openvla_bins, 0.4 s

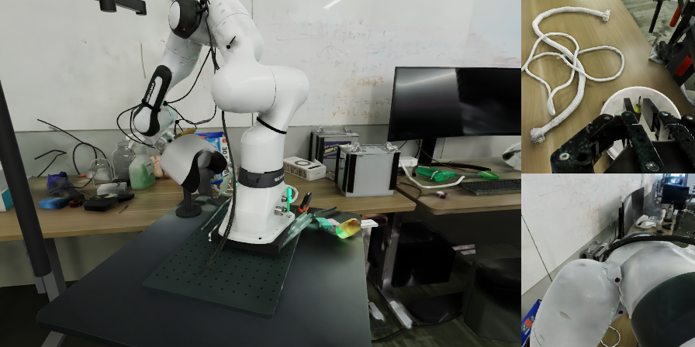R -236 11 1195, 72 69 11, -17 32 -93, 20. Camera 525, 0 -94 -33

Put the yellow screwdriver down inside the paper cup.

128 128 128 128 128 128 59
